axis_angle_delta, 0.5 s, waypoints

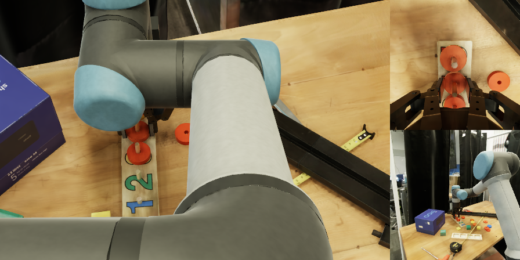R 658 -112 35, 0 0 -100, -29 -96 0, 33. Camera 146 -24 779, 53 -19 -83, -36 -93 -2

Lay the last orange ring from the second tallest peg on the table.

position: 0.1 0.0 2.9; rotation: 0.11 0.30 -0.95 0.1; gripper: 0.0
